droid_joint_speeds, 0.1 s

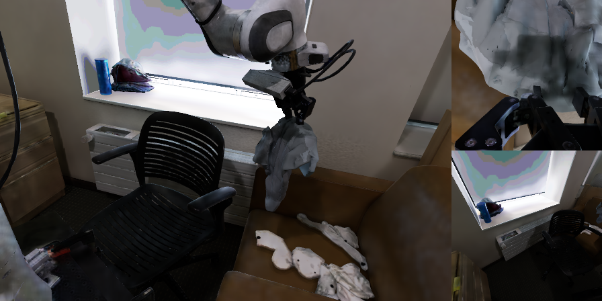R joints -8 15 -6 -114 -1 152 5, 675 -169 249, 36 -13 -92, 33 94 0, 39. Camera 22 -414 500, 71 52 -48, 62 -78 8

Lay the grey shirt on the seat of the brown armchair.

[-0.11, 0.19, 0.04, -0.07, 0.10, 0.33, -0.11, 1.00]
